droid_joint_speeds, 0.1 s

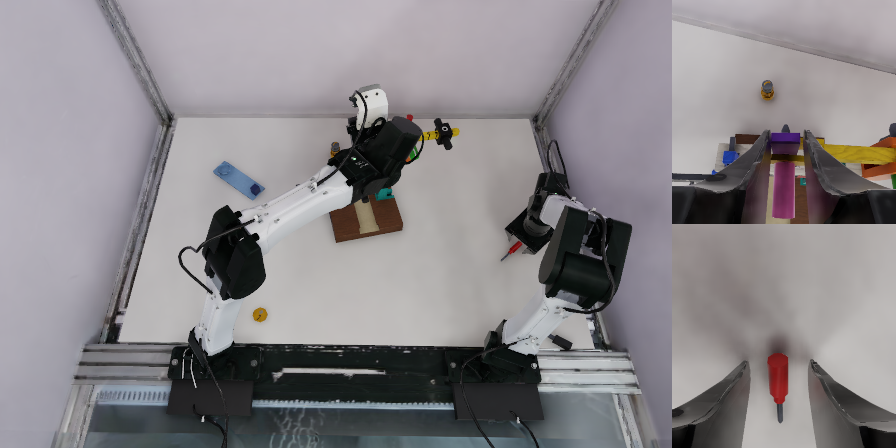R joints -20 101 55 -25 10 28, 312 -434 21, 24 -28 -93, -76 -65 0, 41. L joints -52 117 111 -26 -60 -33, 430 -17 295, 94 21 -26, 24 -97 9, 20. Camera -185 27 990, 49 1 -87, 1 -100 -1

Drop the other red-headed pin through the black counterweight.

[0.00, 0.00, 0.00, 0.00, 0.00, 0.00, 0.54, 0.00, 0.00, 0.00, 0.00, 0.00, 0.00, 1.00]
